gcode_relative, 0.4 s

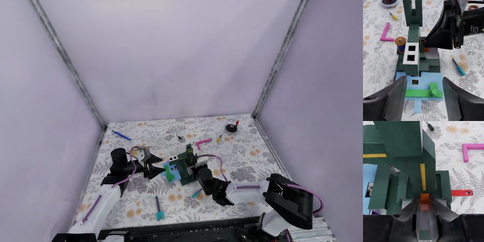R 319 -31 114, 93 27 -24, 27 -96 -3, 12. L 283 127 207, 27 -95 -14, -96 -28 0, 50. Camera -95 53 879, 70 -5 -72, -9 -100 -2

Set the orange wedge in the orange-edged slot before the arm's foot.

T1 G91 G1 X6.3 Y9.7 Z22.5 A3.8 B-2.5 C0.1 S45.5
T2 G91 G1 X0.0 Y0.0 Z0.0 A0.0 B0.0 C0.0 S51.2
